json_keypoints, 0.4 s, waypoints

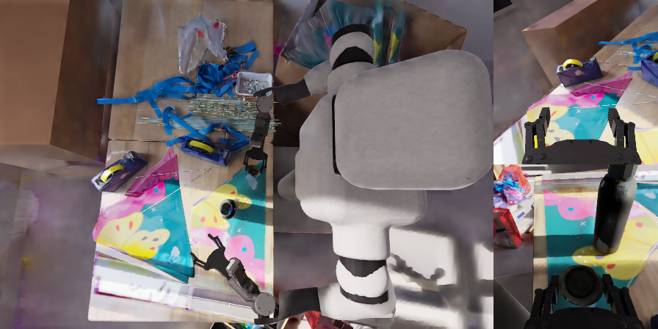R 196 -46 133, 14 90 -41, 99 -16 -2, 54. L 368 236 279, 77 -62 -14, -62 -69 -38, 72. Camera 226 105 1126, 0 -17 -99, -100 -2 0
{"right": {"points": [179.5, -153.7, 182.1, 160.0, -39.5, 133.8, 232.6, -51.5, 132.3]}, "left": {"points": [275.2, 309.7, 295.5, 339.6, 203.9, 261.1, 396.6, 267.4, 296.5]}}

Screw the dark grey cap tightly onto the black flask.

{"right": {"points": [203.8, -123.1, 223.7, 207.8, -2.0, 225.1, 238.7, -7.4, 215.3]}, "left": {"points": [250.3, 280.8, 292.5, 279.2, 157.4, 270.9, 347.7, 200.2, 315.8]}}
